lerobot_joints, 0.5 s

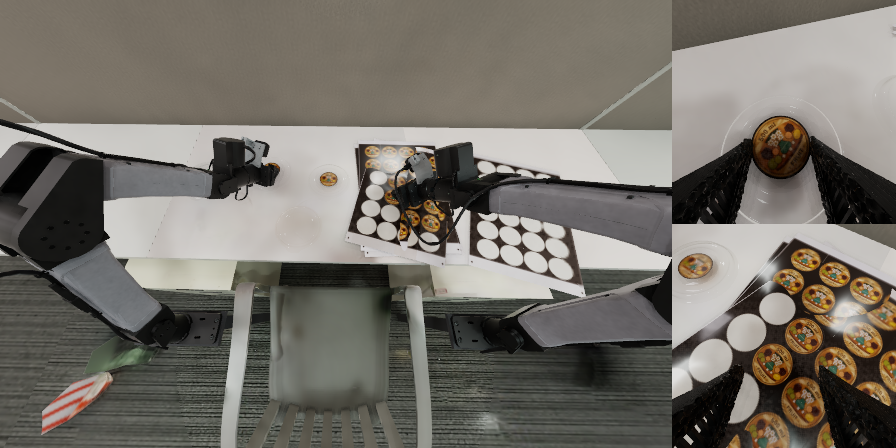R joints 23 102 56 -5 -6 -7, 399 -212 61, 54 33 -77, 53 -85 0, 79. L joints -17 118 63 15 0 1, 497 244 31, 73 -23 -65, -31 -95 0, 62. Camera 53 2 562, 40 0 -91, 1 -100 0
{"right_j1.pos": 23.4, "right_j2.pos": 101.7, "right_j3.pos": 56.3, "right_j4.pos": -5.2, "right_j5.pos": -5.9, "right_j6.pos": -6.8, "right_grip.pos": 84, "left_j1.pos": -17.0, "left_j2.pos": 118.1, "left_j3.pos": 63.2, "left_j4.pos": 15.1, "left_j5.pos": -0.2, "left_j6.pos": 0.6, "left_grip.pos": 65}

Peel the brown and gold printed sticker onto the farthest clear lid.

{"right_j1.pos": 23.4, "right_j2.pos": 101.7, "right_j3.pos": 56.3, "right_j4.pos": -5.2, "right_j5.pos": -5.9, "right_j6.pos": -6.8, "right_grip.pos": 85, "left_j1.pos": -17.2, "left_j2.pos": 118.3, "left_j3.pos": 62.9, "left_j4.pos": 15.2, "left_j5.pos": -0.4, "left_j6.pos": 0.2, "left_grip.pos": 62}
